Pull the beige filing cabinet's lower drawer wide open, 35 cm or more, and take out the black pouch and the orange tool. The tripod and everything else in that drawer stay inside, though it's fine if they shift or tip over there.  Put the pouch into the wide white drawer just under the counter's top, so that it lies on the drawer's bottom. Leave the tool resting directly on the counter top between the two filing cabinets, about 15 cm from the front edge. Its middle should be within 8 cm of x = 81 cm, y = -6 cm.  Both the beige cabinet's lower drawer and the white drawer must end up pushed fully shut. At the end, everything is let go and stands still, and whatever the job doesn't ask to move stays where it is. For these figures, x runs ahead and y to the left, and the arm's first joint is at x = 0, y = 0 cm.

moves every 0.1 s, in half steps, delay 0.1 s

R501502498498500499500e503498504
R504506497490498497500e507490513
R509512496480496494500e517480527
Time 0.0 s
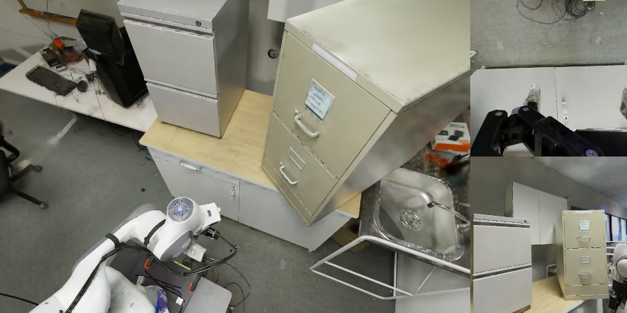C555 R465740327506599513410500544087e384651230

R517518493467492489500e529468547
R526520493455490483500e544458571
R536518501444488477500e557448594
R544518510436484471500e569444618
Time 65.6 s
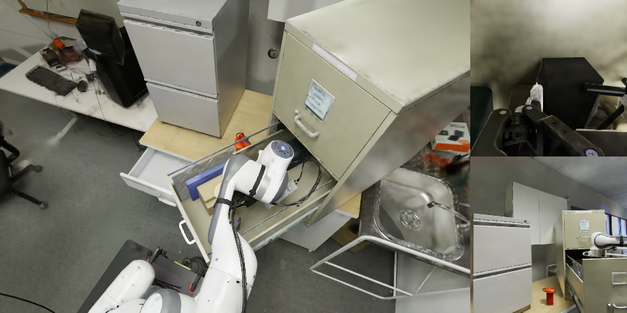C555 R512724358479598506420487442083e466669252

R499528506505504496500
R500530509505504496500
R500532509505504496500
R500530509505504496500
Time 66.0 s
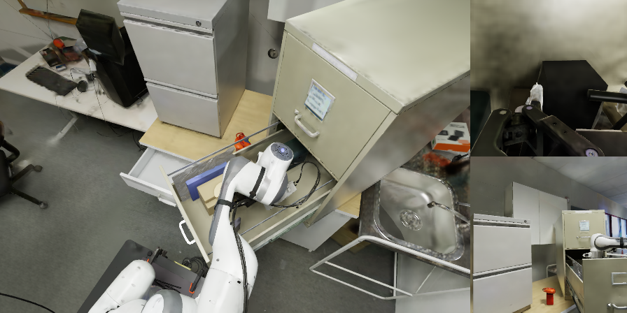C555 R512727358479598505420486442083e466669251

R498524508505504496460
R498518508506504497460
R500514509507504495460
R500512509506504494460
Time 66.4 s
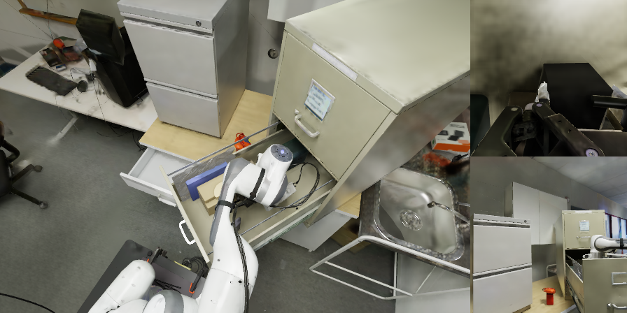C555 R512728358479598506420486442059e467670251

R498514508505504496460
R498514508505504496460
R498514508505504496460
R498514508505504496460
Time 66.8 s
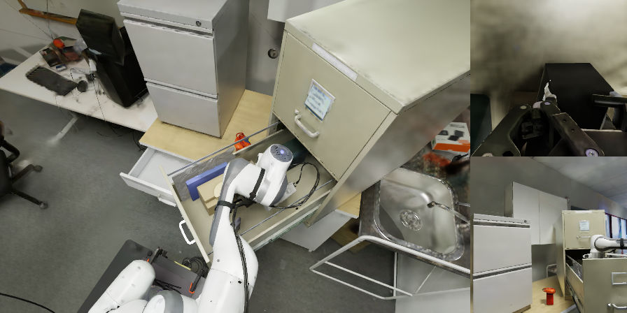C555 R512728358480598506420487442056e467670251

R498514508505504496490
R496514507505502496490
R496514507505502496490
R496514507505502496490
R496514507504502497490
R496514507504502497490
R496514507504502497490
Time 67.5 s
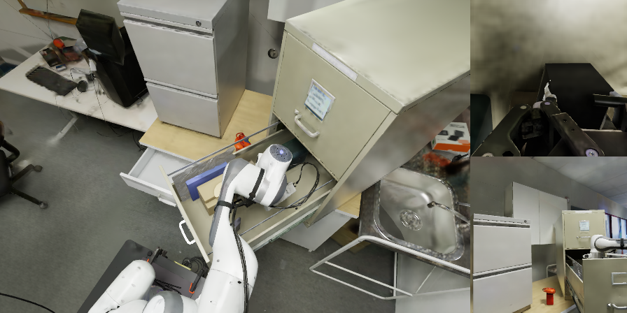C555 R512728358481598506419487442056e466670251

R496514507
R496514507
R496514507
R496514507
R496514507
R510496507
R521478507
R532456508505502498490
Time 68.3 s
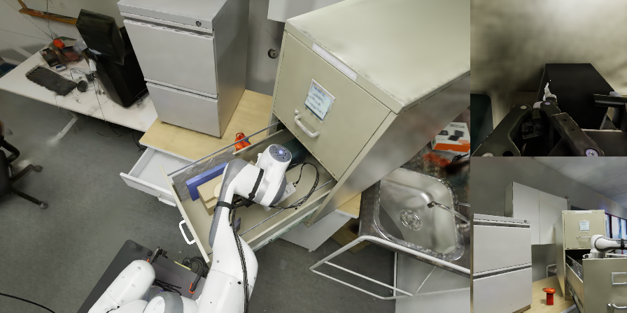C555 R513728358481598506419488442055e467670251

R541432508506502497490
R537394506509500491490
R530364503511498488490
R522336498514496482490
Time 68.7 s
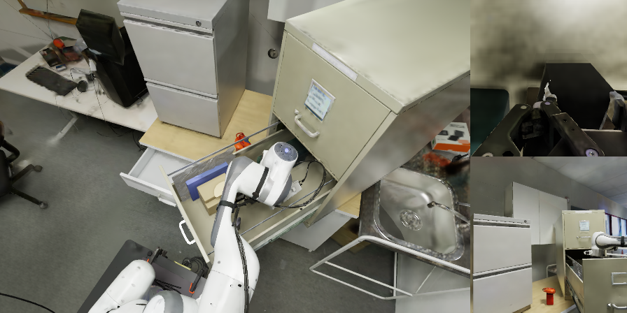C555 R518718360484598512417493444055e466669251

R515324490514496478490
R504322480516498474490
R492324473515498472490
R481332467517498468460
